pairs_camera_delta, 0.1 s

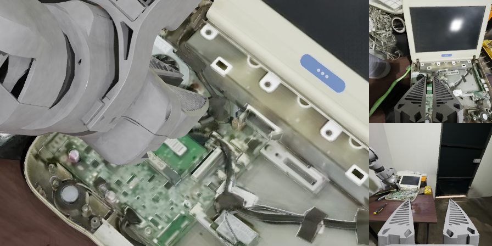R 46 354 494, 57 -57 59, 80 54 -26, 119. L -3 -21 825, 33 5 94, 70 66 -28, 18. Camera 804, -1 -38 -93

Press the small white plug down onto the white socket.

L: position x=+2 y=-1 z=+2 rotation rx=-0.5 ry=+0.0 rz=+0.1 grip=-14
